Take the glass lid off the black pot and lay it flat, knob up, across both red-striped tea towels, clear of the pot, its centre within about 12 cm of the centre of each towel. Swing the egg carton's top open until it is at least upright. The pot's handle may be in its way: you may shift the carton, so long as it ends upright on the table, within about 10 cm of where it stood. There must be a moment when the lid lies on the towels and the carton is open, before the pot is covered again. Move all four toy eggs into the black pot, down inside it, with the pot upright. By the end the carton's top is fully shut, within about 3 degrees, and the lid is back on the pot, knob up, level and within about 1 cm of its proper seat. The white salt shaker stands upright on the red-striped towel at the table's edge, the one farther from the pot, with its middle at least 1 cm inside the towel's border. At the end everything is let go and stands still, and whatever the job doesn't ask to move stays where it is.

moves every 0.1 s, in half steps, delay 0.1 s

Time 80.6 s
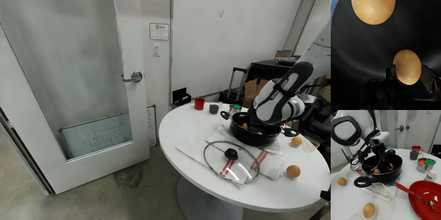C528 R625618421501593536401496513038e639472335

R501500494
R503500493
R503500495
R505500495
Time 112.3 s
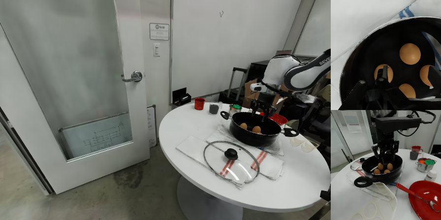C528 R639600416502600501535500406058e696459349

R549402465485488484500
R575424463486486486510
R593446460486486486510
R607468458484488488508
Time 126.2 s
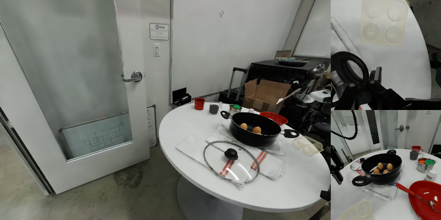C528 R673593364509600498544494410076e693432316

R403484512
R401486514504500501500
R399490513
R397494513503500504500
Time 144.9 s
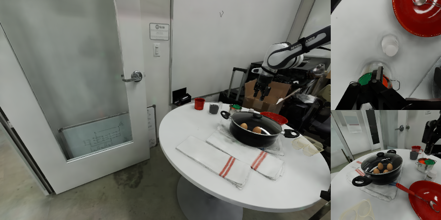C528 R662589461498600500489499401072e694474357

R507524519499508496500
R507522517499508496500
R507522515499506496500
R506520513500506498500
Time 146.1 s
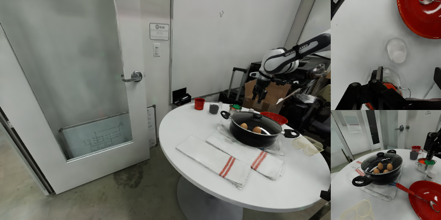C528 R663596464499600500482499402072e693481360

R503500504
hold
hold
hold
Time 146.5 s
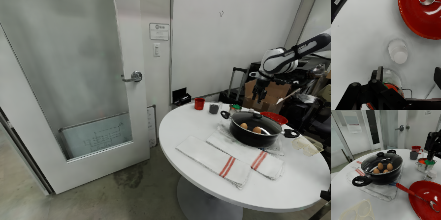C528 R663596465500600499482499402072e692481360

hold
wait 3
R500526502
R499552506
R499572508
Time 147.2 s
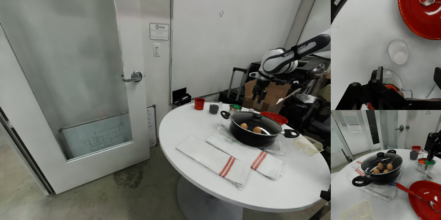C528 R664597464500600499482499402072e691482360

R498580511
R496574515
R497564519506498499500
R497542521508496501500
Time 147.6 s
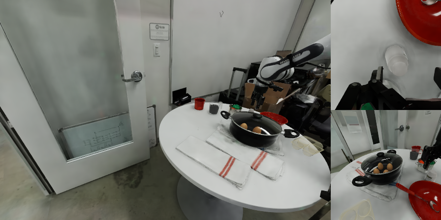C528 R664608463500600496481496402072e691489362

R497534521508496501500
R499530520508496501500
R501530518508496499500
R501524518508496499500
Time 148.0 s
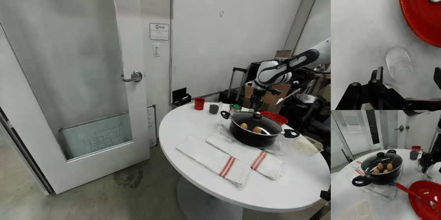C528 R663614464500600496481496402072e690494363

R501522518508496499500
R499520518508496501500
R501522518508496501500
R501524516508496501500
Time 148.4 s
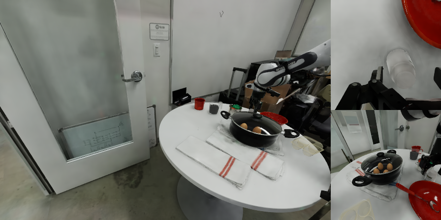C528 R663617464500600496480496402072e689497363

R501524516508496499500
R501520516508496499500
R501514516508496499500
R501508516508496499500
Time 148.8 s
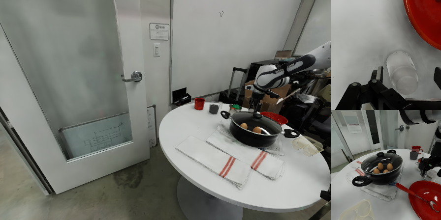C528 R663619464500600496480496402072e689499364

R501504516508496501500
R503502516508496501500
R502502512506496499500
R503504506
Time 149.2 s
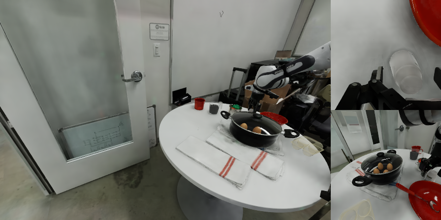C528 R663620465500600498481498402072e689500364

R502502502
hold
hold
hold
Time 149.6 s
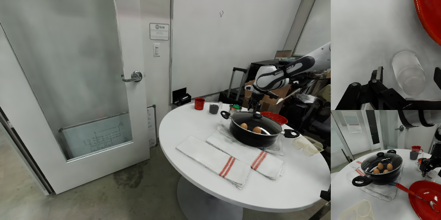C528 R663620466500600500482500402072e689500364

hold
R500500498500500500460
R500500498500500500460
R500500498500500500460
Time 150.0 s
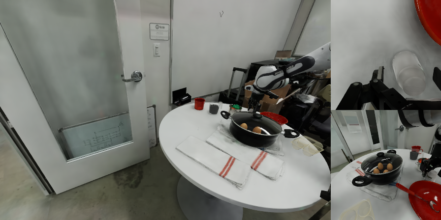C528 R664620466501600500482500402065e689500364

R500500498500500500460
R500500498500500500460
R500500498500500500460
R500500498500500500461
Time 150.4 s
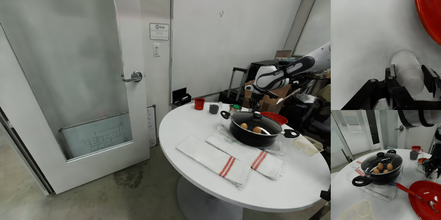C528 R664620466501600500482500402039e689500364

R500500498500500500461
R500500498500500500461
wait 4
R500470498
R500440498
R499412496
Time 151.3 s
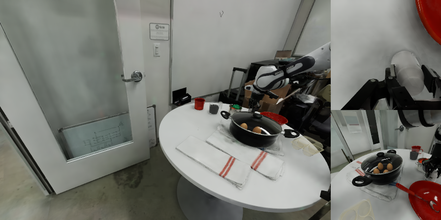C528 R663620466501600500483500402039e689499363

R501392494
R502384488
R505384481494502501490
R504386475490504502490
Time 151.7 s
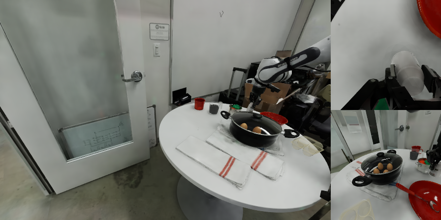C528 R663607469501600504484504401039e690491362

R503388471490504502490
R489394461490504502490
R475400449490504502490
R456426430490504502490
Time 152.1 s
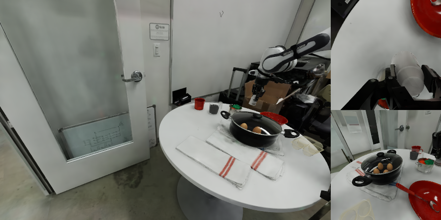C528 R663592469501600504484504401039e691481360

R441448416490506502490
R434468408490506502490
R432480408492506501490
R431484412496506501490
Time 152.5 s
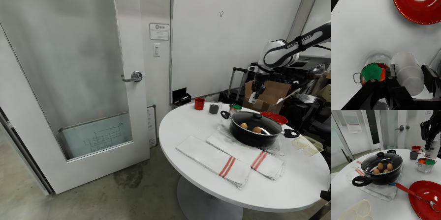C528 R655586460501600501485501401039e689472356

R431484416498506500490
R432482418498506500490
R432480420500506500490
R434480422500506500490
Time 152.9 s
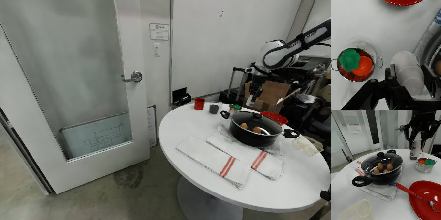C528 R643586449500600500485500401039e686465353

R435480424500506500490
R435480424500506498490
R435482426500506498490e465456463
R435482428500506498490
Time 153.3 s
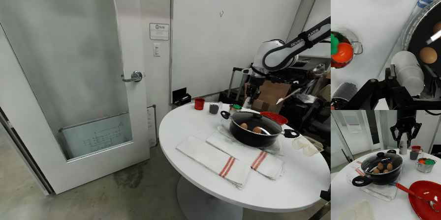C528 R632586438500600499485499401039e683460349

R435482428500508500490
R438482429500508500490
R438482431500508500490
R436482432500508500490
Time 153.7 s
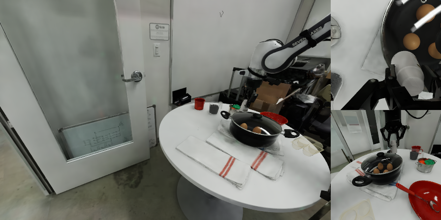C528 R622586428500600499486499401039e678457346

R434482430500508500490
R432482430500508500490
R432482430500506500490
R432482432500506500490
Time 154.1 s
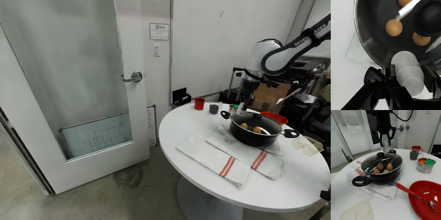C528 R611586417500600499485500401039e674454343

R432482432500506500490
R432482432500508500490
R432482434500508500490
R432482434502506500490
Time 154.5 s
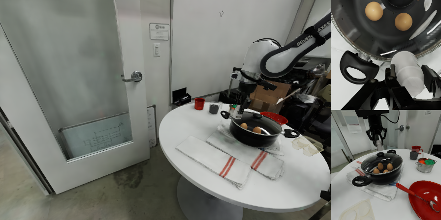C528 R601586407500600499485499401039e669452340

R432484434502506500490
R433488436502506500490
R433494436502506498490
R435506440
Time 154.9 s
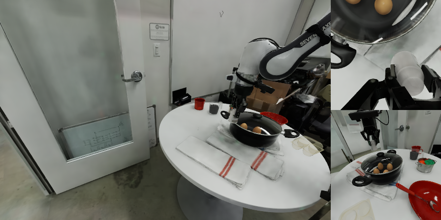C528 R590586396500600499485499401039e665452337

R436518444
R439534449
R442548455
R443560461
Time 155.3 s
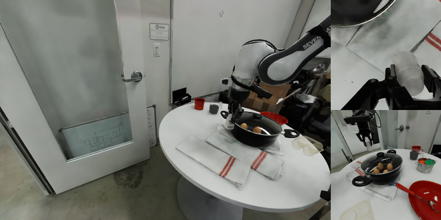C528 R581588386500600499485499401039e659453335

R443566465
R440566467
R434566470
R431566473
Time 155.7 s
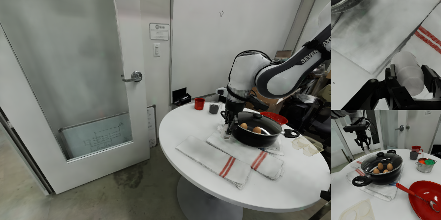C528 R574598377500600499485499401039e653457335

R431566473502506500490
R445548489502506500490
R452546494504506499490e453546496
R457542499504506499490e456542493
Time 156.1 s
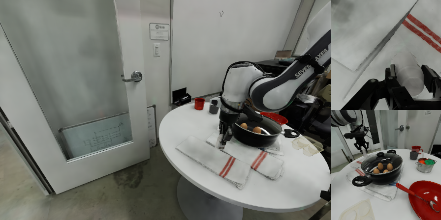C528 R567606370500600498485498401039e647464335

R457542499504506499490
R464532502
R469530507
R476530512502506500490
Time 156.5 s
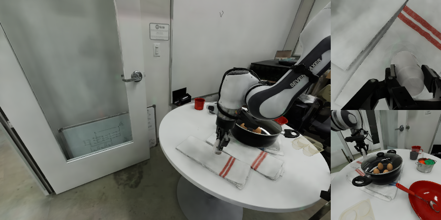C528 R563612367500600499485499401039e643468335

R478530514502506500490
R480524513502506500490
R482522513502506500490
R482520515502506500490
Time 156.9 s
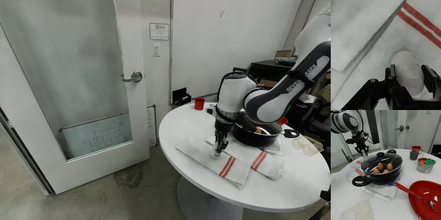C528 R563615367500600498485498401039e641470335

R482520515504506499490
R482522515504504499490
R482522513
R484518513
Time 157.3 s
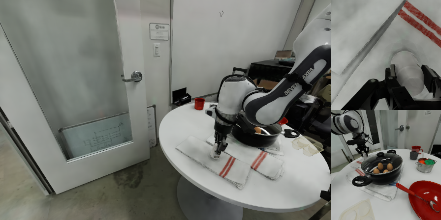C528 R563617367500600498484498401039e640472336

R484512515
R485508517504506499490
R485504517504506499490
R484504515504504499490
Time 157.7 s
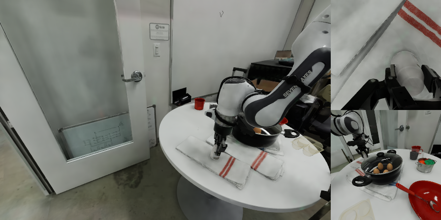C528 R562619367500600498484498401039e640473336

R486504511
R491504508
R497504505
hold
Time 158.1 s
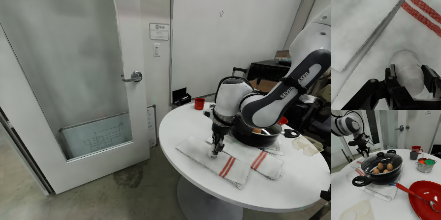C528 R560619369499600500483500401039e639474335

R504500501
R506498499
R506498497
R506498497
R506498497
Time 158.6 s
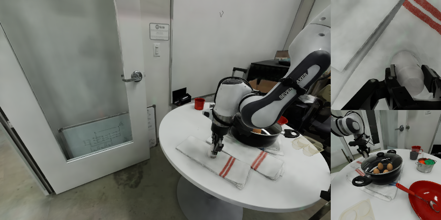C528 R560619369499600500483500402039e638475335

R506498497
R504498497
R504498497
R504498497
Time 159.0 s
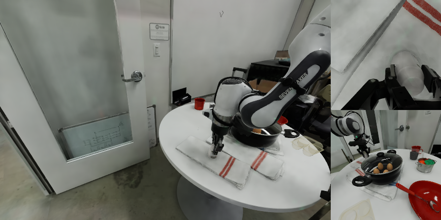C528 R560620369500600500483500402039e638475335

R502498498
R502498498
R502498498
R502498498
R502498498
R502496498
hold
R502498498500500500533
R500498498500500500533
R500498498500500500533
R500496498500500500527
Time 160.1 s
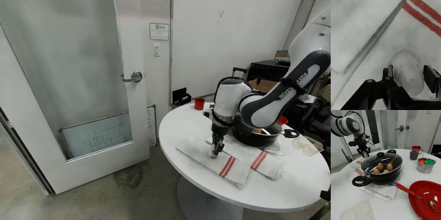C528 R561620369501600500483500402049e638475335

R500496500500500500519
R500498500500500500511
hold
hold
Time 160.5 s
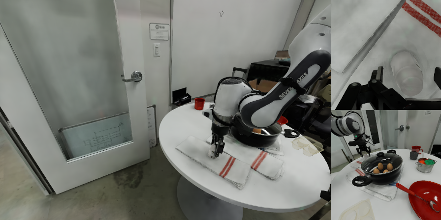C528 R561619369501600500483500402072e638475335

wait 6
R500470500
R500440500
R502414498
R505398495
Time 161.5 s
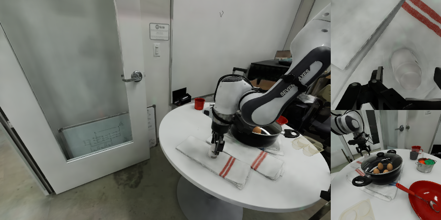C528 R560616369501600500483501401072e639472334

R516398485
R522402476
R532410462
R537414453
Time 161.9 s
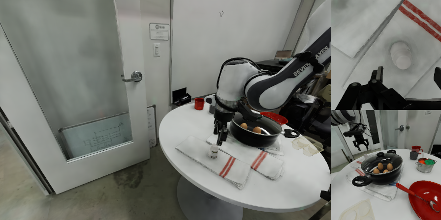C528 R561601368501600502484502401072e644462331

R530442461
R522464474
R512486486496504503500
R505498493494504503500
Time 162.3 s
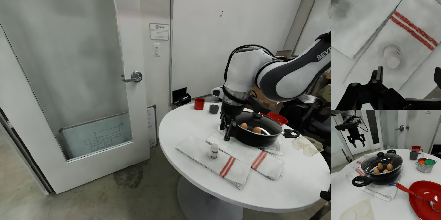C528 R565592364502600502484502401072e648453327

R499502496494504503500
R495502497495504505500
R492500499
R492500499
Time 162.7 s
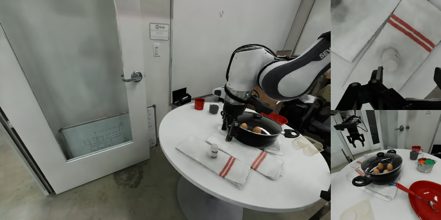C528 R566592363502600500482501402072e649453327

R492500501
R494502501
R494502503
R494502503
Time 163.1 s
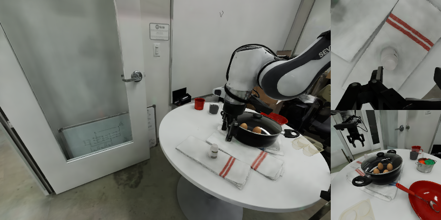C528 R565591363501600499481500402072e649453327

R496502503
R498504500
hold
hold
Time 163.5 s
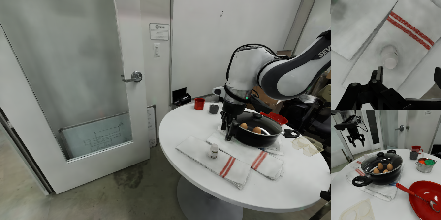C528 R565591363500600500482500402072e649453327

hold
hold
hold
hold
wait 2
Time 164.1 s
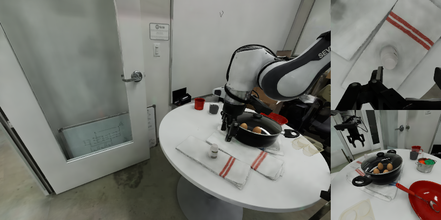C528 R565592362500600499482499402072e649453327

hold
hold
hold
hold
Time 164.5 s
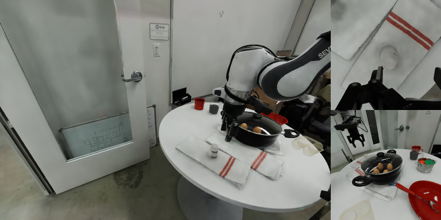C528 R565592362500600499482499402072e649453327

hold
hold
hold
hold
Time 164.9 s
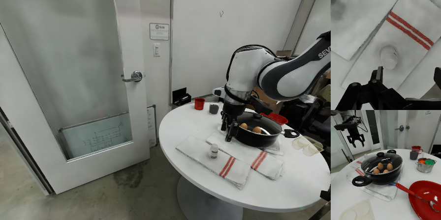C528 R565592362500600499482499402072e649453327

hold
hold
hold
hold
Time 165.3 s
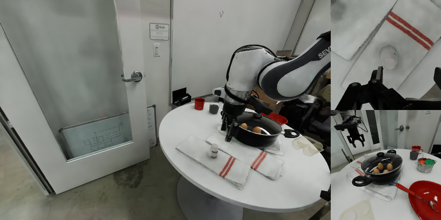C528 R565592362500600499482499402072e649453327

done
